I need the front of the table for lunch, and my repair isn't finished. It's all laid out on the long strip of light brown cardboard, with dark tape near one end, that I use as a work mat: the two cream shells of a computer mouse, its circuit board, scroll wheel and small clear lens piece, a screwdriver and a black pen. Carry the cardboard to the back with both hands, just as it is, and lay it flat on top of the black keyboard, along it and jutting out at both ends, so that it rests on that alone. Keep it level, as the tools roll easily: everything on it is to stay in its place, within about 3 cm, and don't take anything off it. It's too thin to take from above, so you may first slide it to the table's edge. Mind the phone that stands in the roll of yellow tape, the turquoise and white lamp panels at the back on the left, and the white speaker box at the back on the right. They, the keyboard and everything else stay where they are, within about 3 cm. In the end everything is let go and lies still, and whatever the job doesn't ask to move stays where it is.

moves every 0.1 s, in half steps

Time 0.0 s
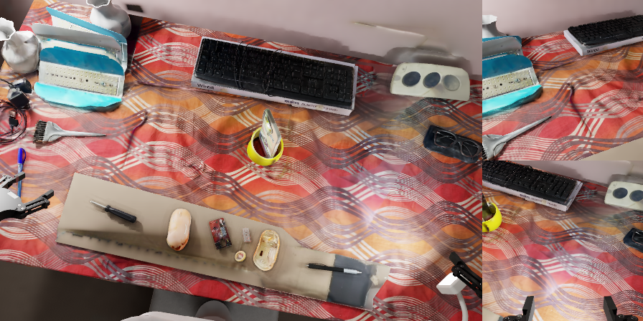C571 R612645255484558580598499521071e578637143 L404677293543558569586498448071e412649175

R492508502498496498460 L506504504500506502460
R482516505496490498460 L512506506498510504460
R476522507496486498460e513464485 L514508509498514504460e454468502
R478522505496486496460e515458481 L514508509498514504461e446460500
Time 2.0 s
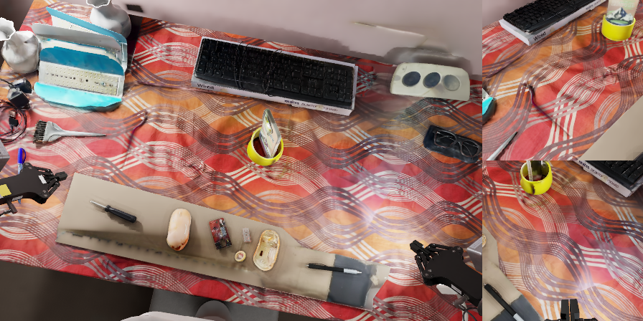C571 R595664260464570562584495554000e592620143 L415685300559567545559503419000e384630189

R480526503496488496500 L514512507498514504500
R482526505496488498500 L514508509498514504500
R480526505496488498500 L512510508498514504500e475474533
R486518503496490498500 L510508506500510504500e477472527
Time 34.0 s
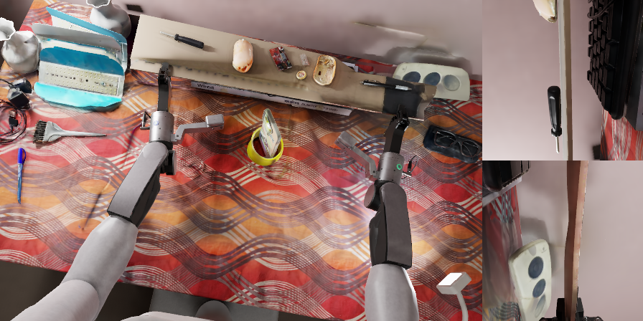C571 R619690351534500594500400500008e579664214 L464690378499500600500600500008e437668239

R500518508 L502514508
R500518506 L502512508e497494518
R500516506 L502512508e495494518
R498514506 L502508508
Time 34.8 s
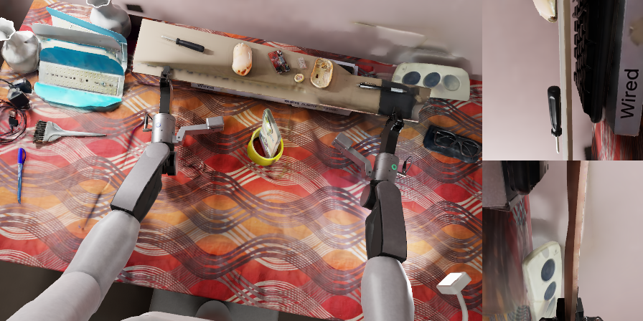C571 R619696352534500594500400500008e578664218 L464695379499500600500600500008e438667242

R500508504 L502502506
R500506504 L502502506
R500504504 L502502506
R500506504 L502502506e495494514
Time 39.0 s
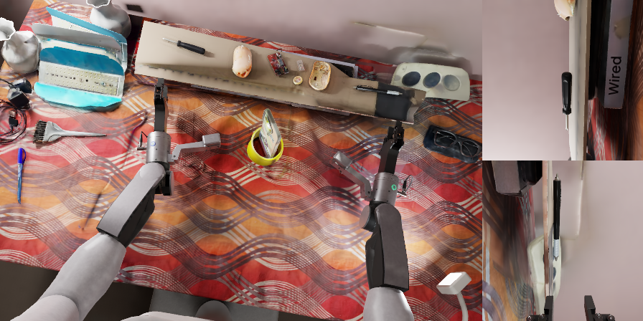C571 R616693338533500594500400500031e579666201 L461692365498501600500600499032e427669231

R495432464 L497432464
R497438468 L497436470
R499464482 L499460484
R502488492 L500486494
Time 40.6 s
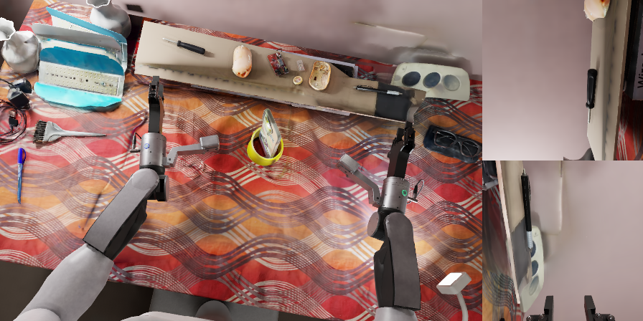C571 R616683333533500594500400500031e581665193 L461682360499500600500600500032e422668225

done
